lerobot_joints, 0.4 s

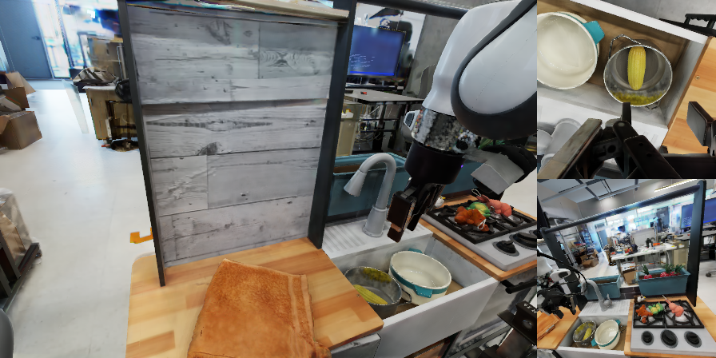R joints 8 40 0 -123 2 168 -14, 550 78 235, 6 3 -100, -33 94 0, 55. Camera 274 458 510, 84 -33 -43, -34 -94 6
{"j1.pos": 8.0, "j2.pos": 40.2, "j3.pos": -0.3, "j4.pos": -123.5, "j5.pos": 2.5, "j6.pos": 168.3, "j7.pos": -13.7, "grip.pos": 62}

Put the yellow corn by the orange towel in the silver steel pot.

{"j1.pos": 8.8, "j2.pos": 39.3, "j3.pos": -1.0, "j4.pos": -123.5, "j5.pos": 2.6, "j6.pos": 166.8, "j7.pos": -13.0, "grip.pos": 62}
